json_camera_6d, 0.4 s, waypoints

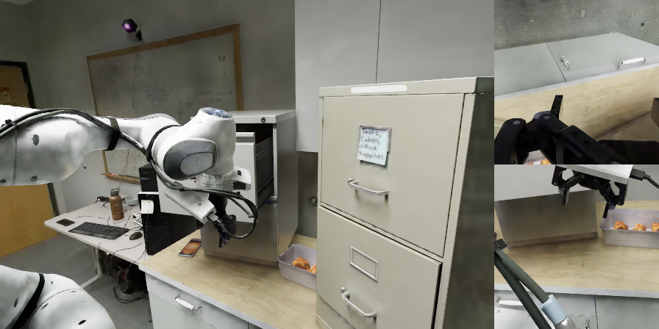R -95 192 754, -9 87 48, -74 -38 55, 88. Camera 755, -4 -97 -23
{"arm": {"position": [-0.095, 0.192, 0.754], "rotation": [-0.663, 0.304, -0.684, -0.743, -0.383, 0.549], "gripper": 0.088}}

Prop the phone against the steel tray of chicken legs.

{"arm": {"position": [-0.110, 0.312, 0.885], "rotation": [-0.682, 0.196, -0.705, -0.722, -0.333, 0.606], "gripper": 0.088}}
